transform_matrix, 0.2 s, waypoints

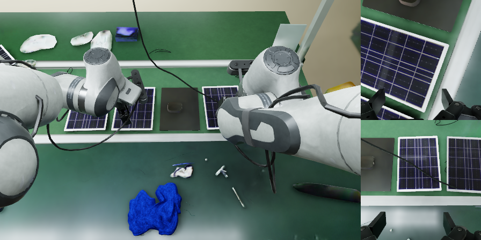R 608 -209 219, 37 -1 -93, 0 -100 1, 88. L 697 190 90, 18 -4 -98, -93 -32 -16, 88. Camera 115 -12 877, 57 -1 -82, -1 -100 0
right matrix: 0.931 -0.004 0.366 0.608 -0.001 -1.000 -0.008 -0.209 0.366 0.007 -0.931 0.219; gripper: 0.088
left matrix: 0.305 -0.935 0.182 0.697 -0.948 -0.316 -0.037 0.190 0.092 -0.162 -0.983 0.090; gripper: 0.088

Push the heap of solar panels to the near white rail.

right matrix: 0.931 -0.003 0.366 0.608 0.000 -1.000 -0.009 -0.208 0.366 0.008 -0.931 0.219
left matrix: 0.513 -0.829 0.222 0.677 -0.843 -0.535 -0.047 0.196 0.158 -0.163 -0.974 0.117
